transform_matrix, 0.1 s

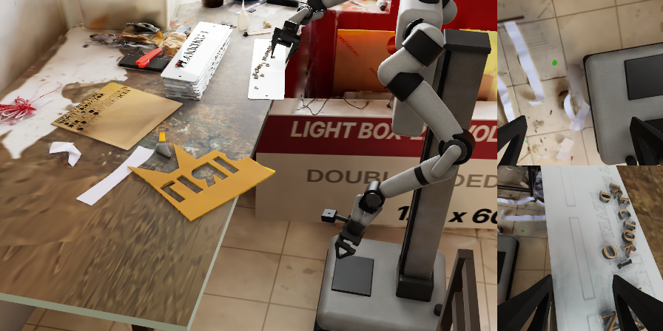R 486 -235 19, 18 79 -59, 97 -2 25, 52. L 172 261 -372, 29 -5 -95, -18 -98 -1, 90. Base. Camera 151 1726 1037, 18 -78 -60, -97 -22 0
right matrix: -0.186 0.967 0.176 0.486 0.619 -0.024 0.785 -0.235 0.763 0.254 -0.594 0.019; gripper: 0.052
left matrix: 0.940 -0.176 0.294 0.172 -0.171 -0.984 -0.046 0.261 0.297 -0.007 -0.955 -0.372; gripper: 0.090
base: 0.000 0.000 0.000

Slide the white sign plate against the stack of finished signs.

right matrix: -0.185 0.967 0.176 0.486 0.619 -0.025 0.785 -0.235 0.763 0.254 -0.594 0.020
left matrix: 0.939 -0.176 0.294 0.173 -0.170 -0.984 -0.045 0.261 0.298 -0.008 -0.955 -0.372
base: 0.007 0.006 0.000
